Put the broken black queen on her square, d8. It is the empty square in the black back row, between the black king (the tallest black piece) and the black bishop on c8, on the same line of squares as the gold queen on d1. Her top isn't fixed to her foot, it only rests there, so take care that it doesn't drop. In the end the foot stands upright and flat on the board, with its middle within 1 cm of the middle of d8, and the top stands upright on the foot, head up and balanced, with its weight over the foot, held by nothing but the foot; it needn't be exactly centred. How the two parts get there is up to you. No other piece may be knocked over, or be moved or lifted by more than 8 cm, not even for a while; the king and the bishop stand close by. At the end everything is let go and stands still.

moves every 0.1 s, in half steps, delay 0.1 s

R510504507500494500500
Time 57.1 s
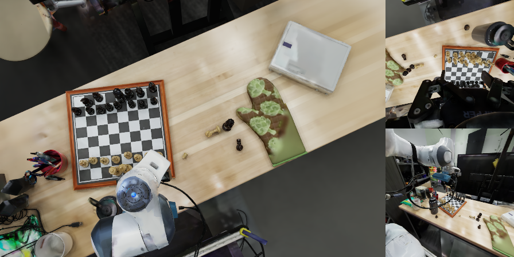C582 R465780251496599512401498484088e506720129

R519508515500488500500
R543518531501474501500
R563526548501464501500
R592538567504448502491
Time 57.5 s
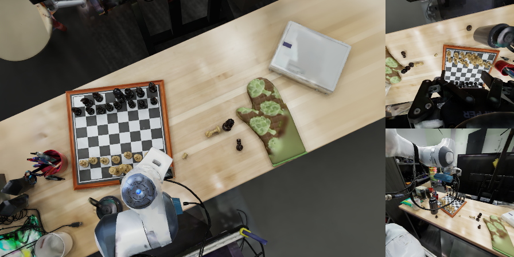C582 R469781254494599511403497474088e506719131

R609548582504436502491
R620554591504428499487
R624556595506424497495
R624552601504422496491
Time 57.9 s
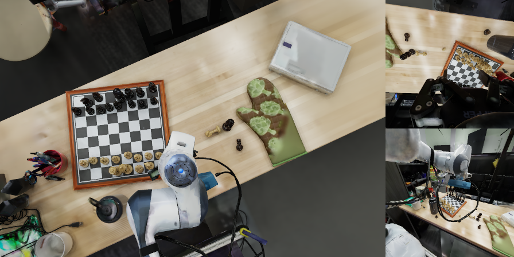C582 R487789265487599510418495443075e508718139

R622546605504422496495
R622544608504422496491
R618542612504422499495
R613546613504424502491
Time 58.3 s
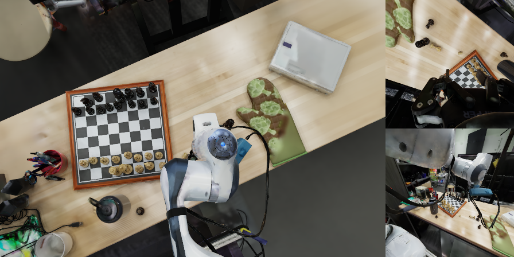C582 R505797276486599507444498417068e508717152

R613550613503424500495
R608564607501430499491
R601578600500434497495
R579588582499456499492
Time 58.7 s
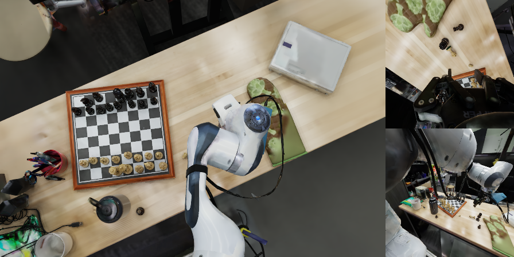C582 R523806290482598504480501402059e502718173

R559594563499476499500
R534576542497490500500
R516554529
R503522521
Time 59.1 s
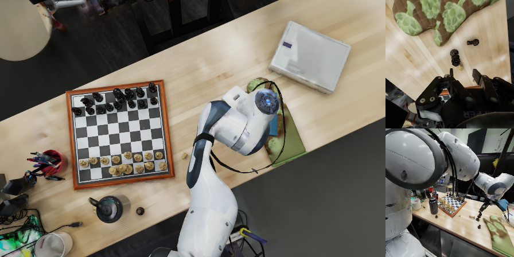C582 R533823297484599499494498400053e497725191

R498500515504500504500
R497488514505500506500
R498486513505500506500
R497486511505500506500
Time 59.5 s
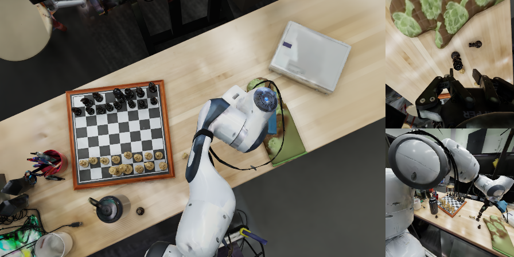C582 R533824298485599499494498400053e496726194

R495488510504500504500
R496490507
R497494503
R497496500
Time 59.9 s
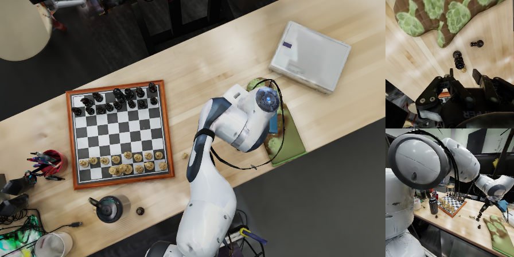C582 R533823299483599501494500400053e496726194

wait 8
R500506500
R501514501
R501530501
R504548502
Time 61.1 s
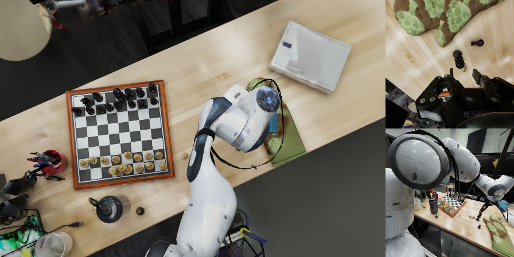C582 R532823299482598501495500400053e497726194

R506564503500500500493
R508578503501500499493
R510576505502500496491
R508566503
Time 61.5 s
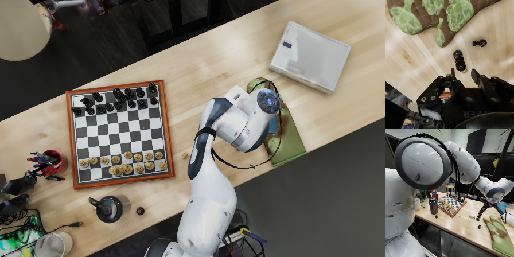C582 R532828299481598500495499400046e497727195

R508546503
R506530503
R507520504501502499460
R508518503501502499460
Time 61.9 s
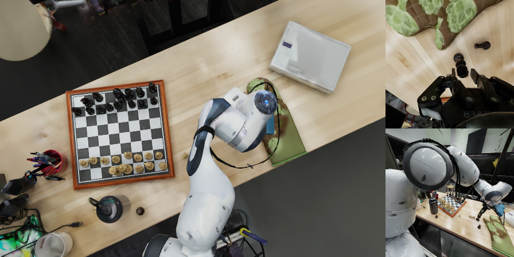C582 R532833299482598500495499400043e496728197

R508518503501502499460
R507518502500500497472
R506518503502500496472
R504518502500500497472
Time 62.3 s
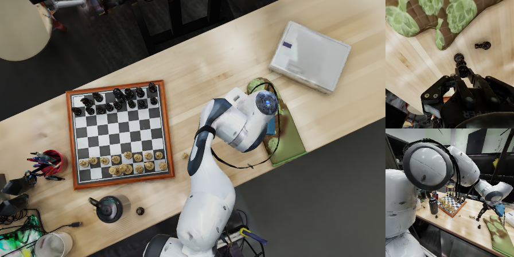C582 R532833300481598501495500400028e496728197

R504518499
R504518499
R504518499
R504518499
R503506497
R501494499
R487478498
R473460498
R438460498
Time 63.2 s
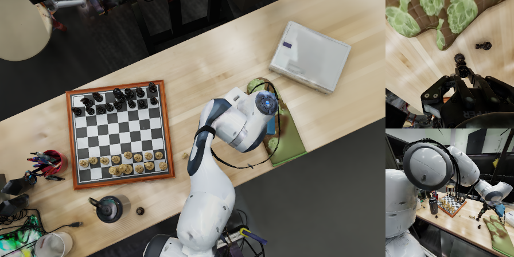C582 R532833300482598501495500400028e496728197

R407458497
R374460491
R356464484
R348466475
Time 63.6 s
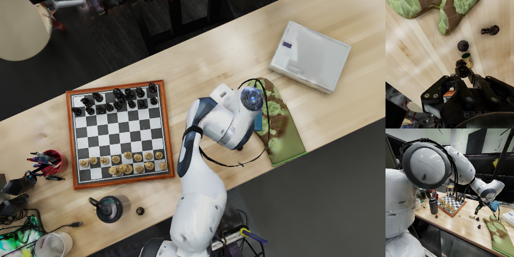C582 R519832303481598501495500400028e493728196

R348468469496502496490
R351468466
R355468468
R358470471
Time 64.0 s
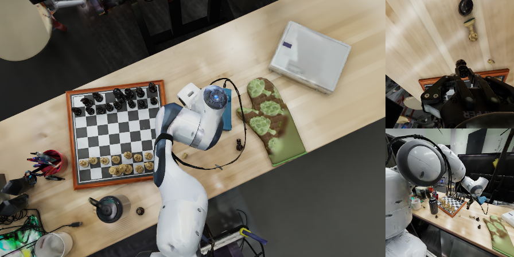C582 R491832302481598500496499400028e489725192

R361470474
R362470475497502494490
R362470475497502494490
R363470480497502494490
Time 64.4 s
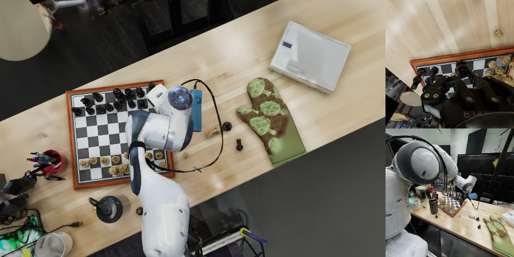C582 R470832301480598499496498400028e485725190

R365468484499502493490
R366466491499502493490
R366468497500502492490
R375476504500502492490
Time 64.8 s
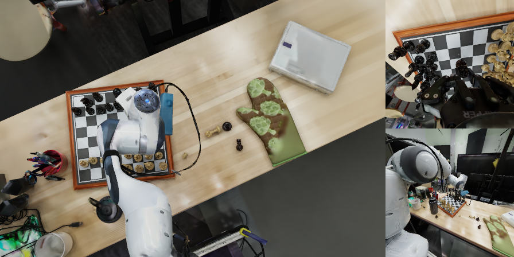C582 R447831297479598497496496400028e481725189

R382486509502504490490
R409508514502504490490
R433528516502504490490
R464536517502504490490
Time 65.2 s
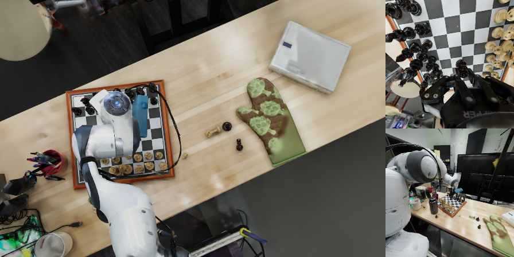C582 R427833296479598498496497400028e475727190

R482536516500504492490
R494516514499504493490
R495496513500504494490
R497494508
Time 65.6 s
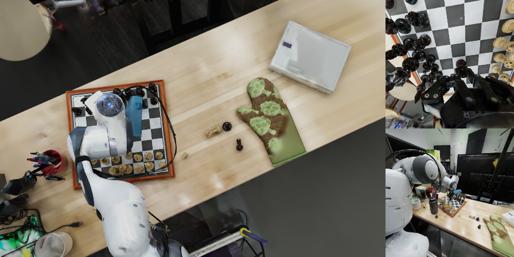C582 R425838297481598498496497400027e472730193

R497494508
R497494508
R497494508
R497494508
R500494506
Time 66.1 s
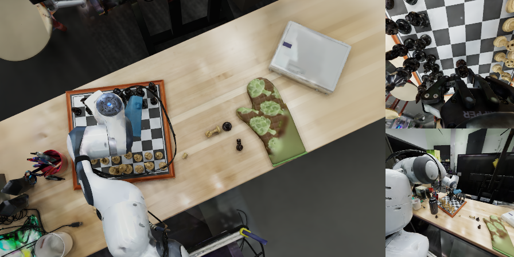C582 R424838298481598498495497400027e472730193

R503494503
R504494499
R506494497
R506494497
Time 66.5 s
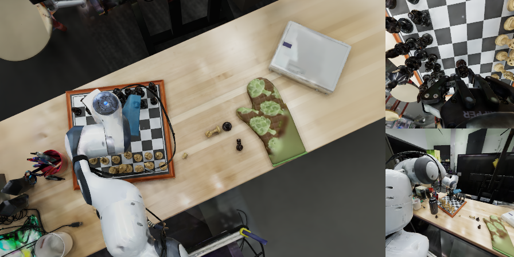C582 R424838298483598498494497400027e471731193

R506494497
R503494497
R503494497
R500496497
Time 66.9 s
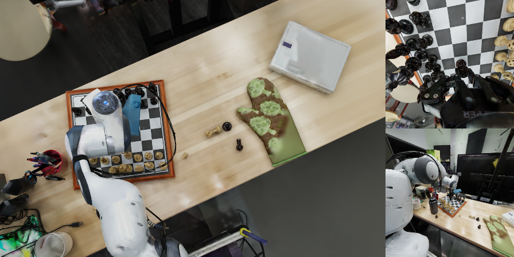C582 R424838298483599498494497400027e471731194

R500496497
R500496497
R500500497
R502504496
R502508496
R502512496
R502516496
R502520496
R500520497
R500520497
R500518497500500503521
R500516497500500503521
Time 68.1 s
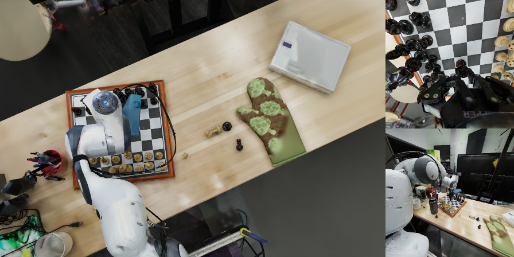C582 R425838298483599498494497400028e471731194

R500516497500500503521
R500516497501500501514
R497512500
R496504501
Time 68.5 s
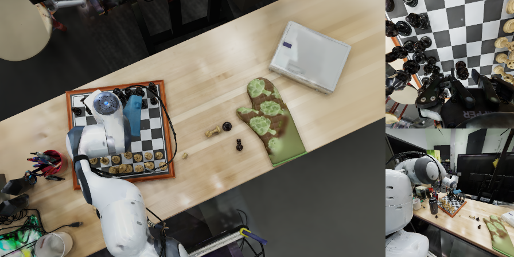C582 R425840298484599498494497400048e471731194

R494498500
R494496500
R494496500
R497496500
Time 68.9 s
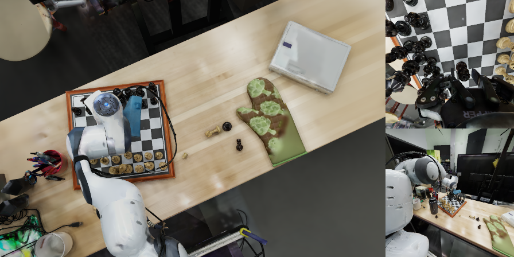C582 R425841298484599499494498400048e471731194

R497496500
R499496499
R499484499
R500472500
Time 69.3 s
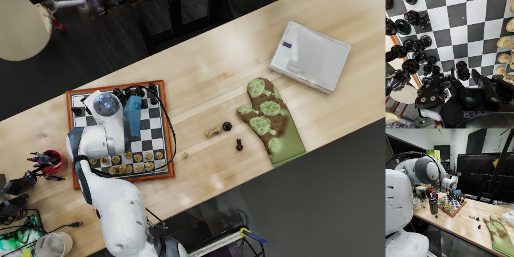C582 R425840298483599499495498400048e471731194

R503448500
R504426499
R526424498
R548434496
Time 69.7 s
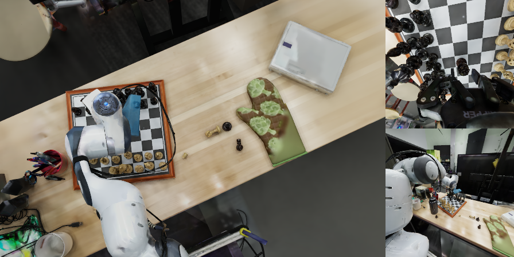C582 R424836299481598499495498400048e472730193

R586456496497500494500
R616476496497498491500
R650490491498498486500
R672496485498498483500
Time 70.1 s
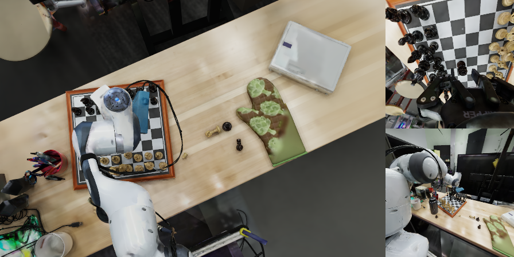C582 R433829300480598500494498400048e477727191

R682496481496498481500
R683492477498498483500
R682490478499498482500
R681488477499498482500
